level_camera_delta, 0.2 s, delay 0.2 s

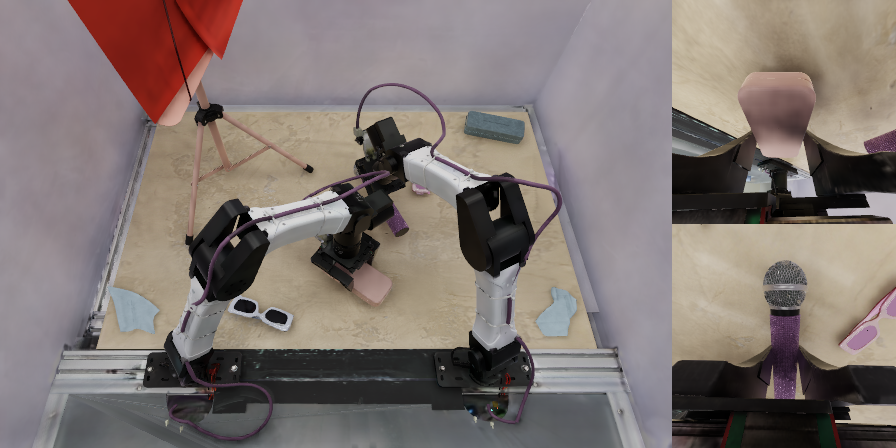R 108 883 583, -19 89 41, 90 -1 43, 39. L 50 895 369, -3 100 -3, 59 4 81, 69. Camera 944, 0 87 49, 100 0 0

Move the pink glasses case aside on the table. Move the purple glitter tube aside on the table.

R554484464503500502461 L432488510501502498459
